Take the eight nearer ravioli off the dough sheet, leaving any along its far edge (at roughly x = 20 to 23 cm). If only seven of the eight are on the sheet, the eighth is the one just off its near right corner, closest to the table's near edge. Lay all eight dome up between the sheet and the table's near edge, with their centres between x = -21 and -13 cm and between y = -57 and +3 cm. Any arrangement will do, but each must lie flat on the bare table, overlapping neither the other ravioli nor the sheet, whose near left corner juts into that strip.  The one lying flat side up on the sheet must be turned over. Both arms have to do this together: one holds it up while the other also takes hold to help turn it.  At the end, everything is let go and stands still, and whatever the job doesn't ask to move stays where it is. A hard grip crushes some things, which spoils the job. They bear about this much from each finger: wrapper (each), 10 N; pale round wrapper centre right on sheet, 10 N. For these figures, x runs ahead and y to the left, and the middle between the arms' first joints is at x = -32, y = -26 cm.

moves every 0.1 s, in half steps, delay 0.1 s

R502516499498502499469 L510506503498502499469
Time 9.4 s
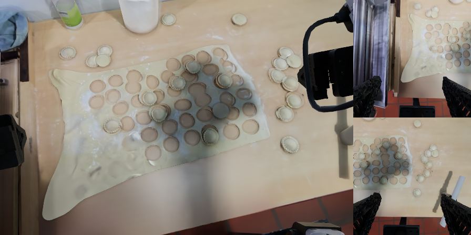C568 R557601313491588546598498521094 L425600281490588547598500522094

R507532496494506500469 L519512505498504499469
R517572490487514501484 L544530512496510501484
R524596488485520500500 L565540520494512500500
R533628484482528499500 L591552530493516502500
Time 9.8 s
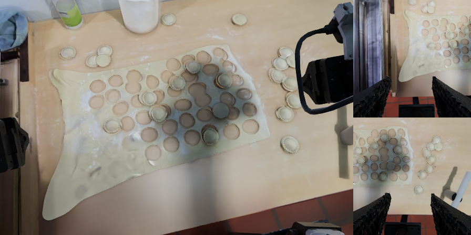C568 R557614311491593536598502519064 L432605283495591542599499514064

R543640487482534497500 L605554533495516505500
R548654491483538493500 L622570540495518505500
R551660495484540491500 L632578547493516504500
R548650501488536492500 L644594559491518504500
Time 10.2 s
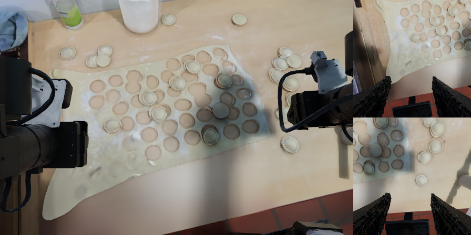C568 R562642305495598518600504504064 L454617287501594535600501495064

R545642508490534491500 L652606567489520503500
R537616515494526492500 L657612569489520503500
R531590517500520492500 L661610570489522501500
R526548520506514493500 L658606567489522501500
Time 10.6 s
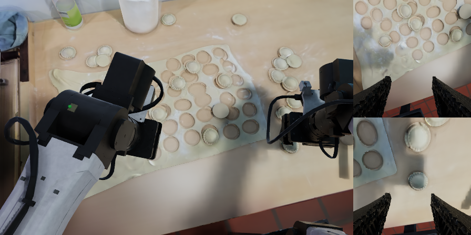C568 R566663303498600509600503492064 L481638295503597522597502476064

R520522516506510493500 L657596569492522500500
R518506511504508493500 L647578568497522495500
R513506504502506494500 L639570561495520495500
R513506497497506495500 L614560546495518495500
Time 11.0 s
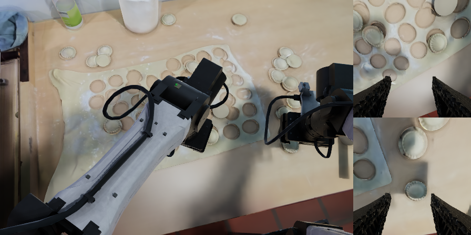C568 R567665306499599513600502490064 L505656304503599515593503462064

R512506493497506495500 L598556537493516494500
R510506493497506495500 L567542519493512494500
R508504494 L549530511493508494500
R504502495 L529514502495506495500
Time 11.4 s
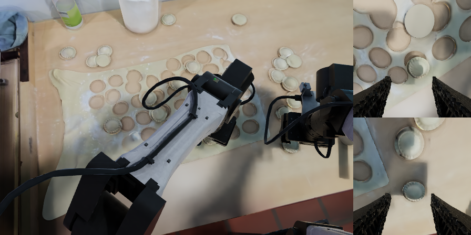C568 R568666306501599512599500488064 L516665309504599512590502457064

R502500499 L520504501497506495500
L517500498497504495500
L517500498497504497500
L515500498497504497500
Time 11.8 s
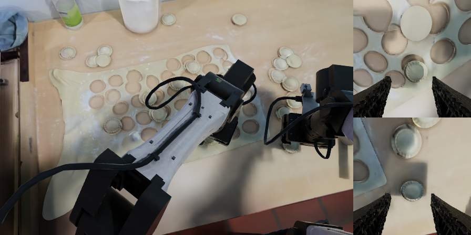C568 R568666305502599512599499487064 L516666309504599512590501457064

L515500498497504497500
L510502494497504497500
L506502493
L501502496
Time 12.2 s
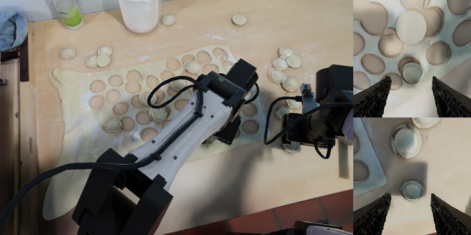C568 R568666305502599512599499487064 L518665309506599512590500456064

hold
hold
hold
hold
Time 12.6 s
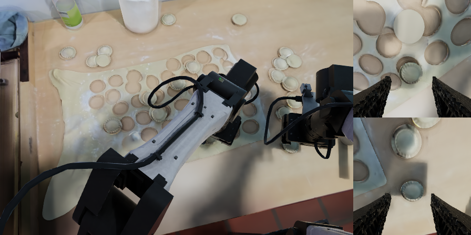C568 R568666305502599512599499487064 L519666309507599512589499455064

hold
R499506496496500501500 L499508498498500501500
R500516492491500502500 L497516495495500503500
R502532486482502503500 L496530491492500506500
R504550478476502504500 L493540488490500507500
R500552477474502505500 L493540488490500507500
R499544481476500504500 L493534488492500508500
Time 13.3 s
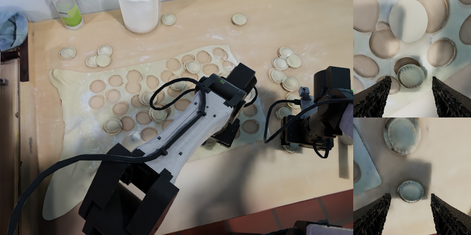C568 R569672303501600503599499486064 L518672308504600507589500455064

R497532487482500503500 L494522490495500505500
R498520491489500503500 L496514491
R499510496493498502500 L496512493
R499510498493498502500 L496512491497500503500
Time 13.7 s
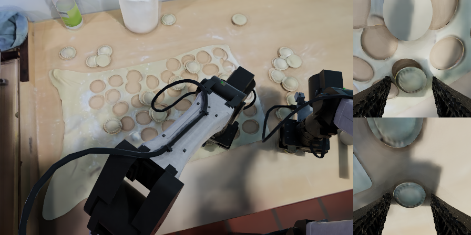C568 R569675302500600498599499486064 L518673308503600506589500455064

R499510498493498502500 L496512491
R499510498493500502500 L496512493
R499510498493498502500 L496512493
R499510498493498502500 L496512491
R499510498 L496512493
R499510498 L496512493
R499510498 L496512493
R499510498493500502500 L496512493
R499510498493498502500 L496512493
R499510498 L496512493
R499510498493498502500 L496510493
R499510498493498502481 L496510493497500503479
R499510498493500502481 L496510493497500503479
R497510495493498502490 L494512492497500503489
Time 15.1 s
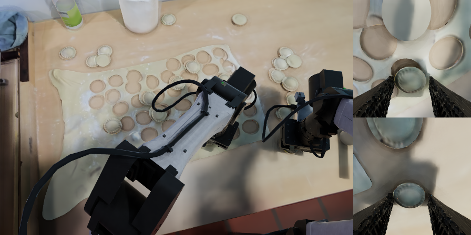C568 R569675302500600498599499486046 L518673307503600506589500455046

R498508493493498502500 L493508496
R498506493493498502500 L491508495
R498508493493500502500 L491508495
R498494493493500502500 L493496496
R498480493493498502500 L491484495
R496454491493498502500 L491456493
R495426488493498502500 L490430491
R489418466 L482412474
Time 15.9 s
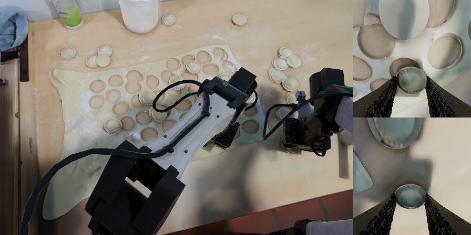C568 R569672303500600497599499485046 L518673306501600504589501454045

R484418439498498501500 L477398464
R476454406 L459408437
R470492384493496502500 L447410415508498494500
R469528379487496503500 L440420400510498493500
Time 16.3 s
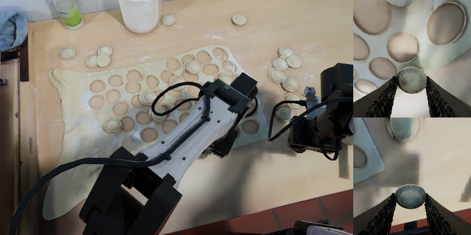C568 R568664295501600502599500485046 L512669294496600497588503452045

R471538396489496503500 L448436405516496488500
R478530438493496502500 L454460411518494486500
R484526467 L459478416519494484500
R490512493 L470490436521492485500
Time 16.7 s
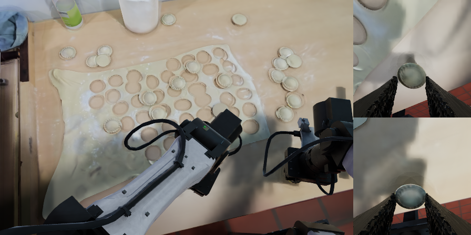C568 R565670281500600495599499486046 L500668273494600496587503450044

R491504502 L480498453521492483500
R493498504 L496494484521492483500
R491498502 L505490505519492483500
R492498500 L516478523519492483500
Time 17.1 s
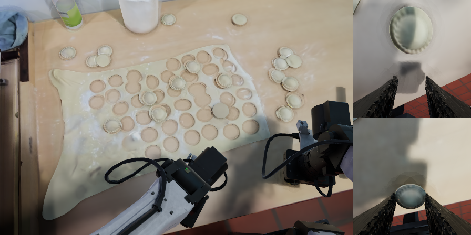C568 R565671282500600496599499486046 L495673262495600497587503450044

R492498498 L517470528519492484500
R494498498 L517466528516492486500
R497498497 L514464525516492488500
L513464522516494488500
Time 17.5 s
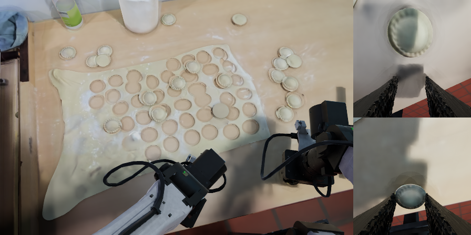C568 R565671282500600497599499487046 L496674263497600498587502451044

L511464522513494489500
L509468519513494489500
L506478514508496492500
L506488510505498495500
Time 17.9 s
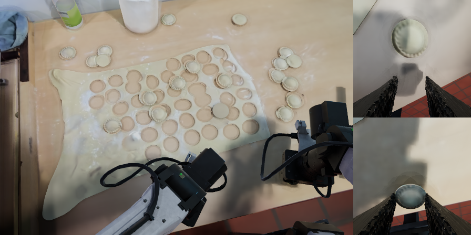C568 R565671282500600497599499487046 L497670264501600503588500452044

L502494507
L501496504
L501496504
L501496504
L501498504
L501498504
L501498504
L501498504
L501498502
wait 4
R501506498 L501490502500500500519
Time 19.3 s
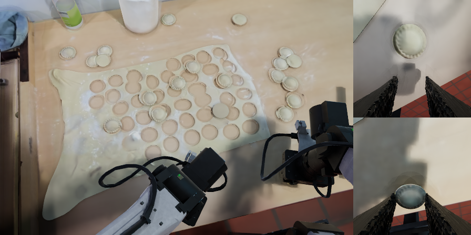C568 R565671282500600497599499487046 L497670265502600504588500453044

R501510498 L501480502500500500519
R500516500 L501464504500500500511
R498520506 L496452501
R501520511 L501454513497502503500
